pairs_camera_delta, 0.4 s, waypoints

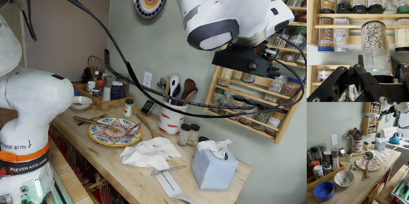R 331 -134 590, 51 26 82, -73 -36 57, 46. Camera 508, 17 -91 -37

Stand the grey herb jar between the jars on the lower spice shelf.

position x=-2 y=-12 z=+10 rotation rx=+1.4 ry=-1.3 rz=-1.1 grip=-40
